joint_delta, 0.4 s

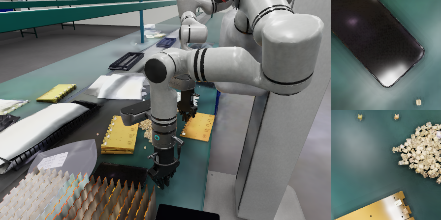R joints 100 122 -146 -72 -102 -76 219, 168 89 49, 0 0 -100, 90 -44 0, 8. L joints 8 -68 101 105 117 81 -157, 170 418 38, 0 0 -100, -59 -80 0, 12. Camera 66 803 479, 22 -85 -48, -97 -25 0

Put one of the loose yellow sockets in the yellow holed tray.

R540513470534538539501492 L446446541448546492472499
